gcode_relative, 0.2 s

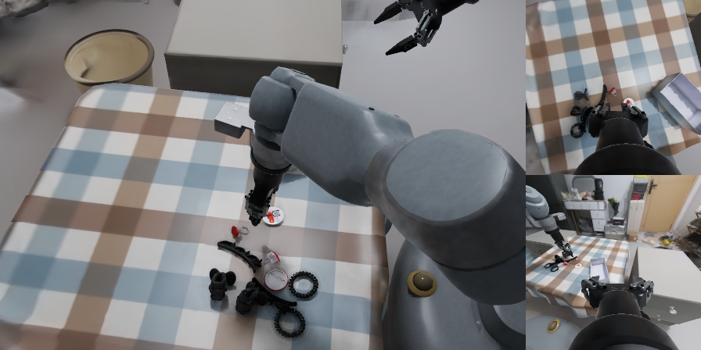R 297 -331 205, 79 19 -58, 24 -97 0, 101. L 488 42 75, 13 -5 -99, -23 -97 2, 33. Camera 404 569 851, 9 -62 -78, -99 -14 0

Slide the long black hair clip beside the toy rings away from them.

T2 G91 G1 X8.1 Y36.8 Z-3.1 A-0.7 B-4.6 C-8.0 S32.3
